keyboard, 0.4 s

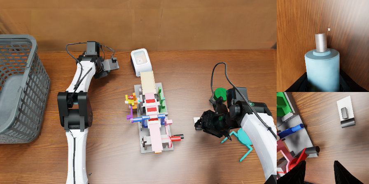R 242 737 243, -41 90 13, 85 43 -30, 41. L -201 843 595, 4 89 46, 27 43 -86, 38. Camera 866, -1 88 48, 100 1 0

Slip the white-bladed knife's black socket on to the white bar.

R> d8 f18 w19 q7 l9 x1 L> x4
